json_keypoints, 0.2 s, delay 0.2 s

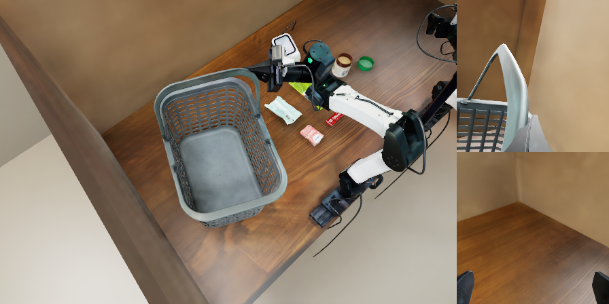R 209 -432 243, 74 -65 -18, -66 -75 0, 95. L 389 384 414, 62 78 11, 74 -62 26, 0. Camera -71 844 1190, 35 -30 -89, -65 -76 0
{"right": {"points": [119.8, -354.0, 264.6, 246.8, -388.1, 243.3, 170.9, -475.0, 243.0]}, "left": {"points": [314.8, 290.4, 400.7, 396.1, 377.8, 416.7, 381.3, 390.2, 411.4]}}

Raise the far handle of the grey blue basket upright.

{"right": {"points": [120.0, -354.1, 264.4, 246.9, -388.2, 243.3, 171.1, -475.1, 242.8]}, "left": {"points": [294.1, 299.8, 400.1, 376.2, 386.6, 415.1, 361.5, 399.1, 410.0]}}
